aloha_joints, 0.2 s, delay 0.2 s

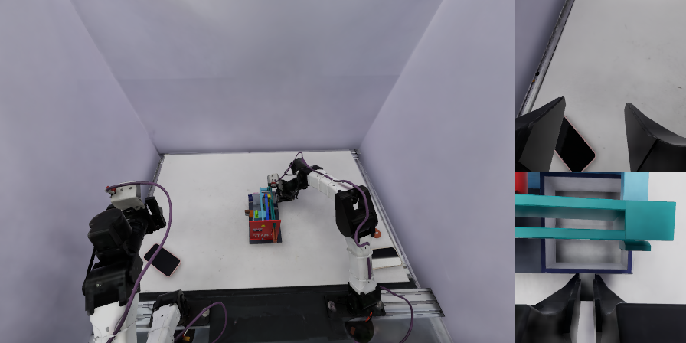R joints 17 130 98 -43 -41 -67, 430 -77 41, 0 70 -72, 100 0 1, 12. L joints 12 42 62 -42 1 0, 239 359 323, 91 20 -37, 21 -98 0, 60. Camera -55 41 878, 62 -2 -79, -4 -100 0
[0.218, 0.727, 1.076, -0.735, 0.016, -0.002, 0.63, 0.304, 2.263, 1.717, -0.749, -0.717, -1.164, 0.13]

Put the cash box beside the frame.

[0.218, 0.727, 1.076, -0.735, 0.016, -0.002, 0.63, 0.300, 2.263, 1.714, -0.747, -0.717, -1.160, 0.36]
